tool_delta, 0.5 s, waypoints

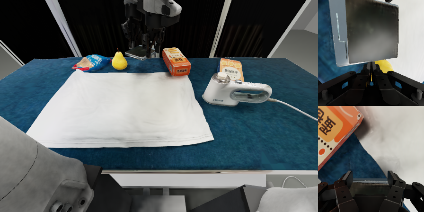R -26 229 563, -9 99 7, -54 1 -84, 62. L -135 222 637, -16 91 -38, -49 -41 -77, 1. Camera 331, 0 72 70, 100 0 0

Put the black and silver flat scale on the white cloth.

R502529502499498493501 L522528522501506494499
